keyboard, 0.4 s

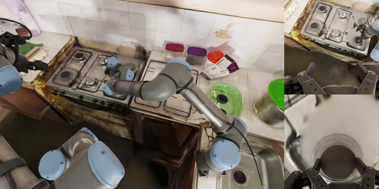R -224 1033 756, -5 100 6, 72 0 69, 76. L -489 521 482, -3 88 48, 100 1 5, 88. Camera 956, -2 83 55, 100 2 0

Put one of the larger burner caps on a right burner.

R> z11
